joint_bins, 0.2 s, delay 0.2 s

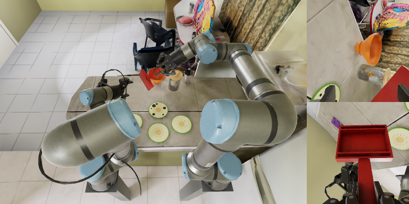R joints 87 -88 100 -86 -38 31, 464 16 343, -12 78 -62, -70 -51 -50, 25. L joints -60 -81 -150 -15 36 -34, 468 174 196, 64 -56 -53, 43 -31 85, 87. Camera -191 47 997, 57 -2 -82, -1 -100 1

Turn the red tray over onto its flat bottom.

128 128 128 128 128 128 0 125 119 136 111 167 163 255
